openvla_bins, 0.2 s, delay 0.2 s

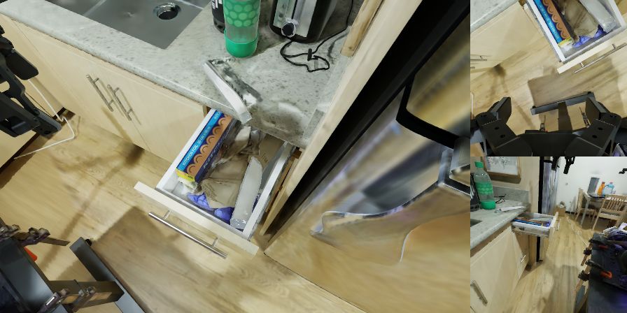R -236 -69 305, 3 33 94, 52 80 -30, 85. Camera 640, 0 -45 -89

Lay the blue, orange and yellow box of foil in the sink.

161 132 153 135 126 95 255
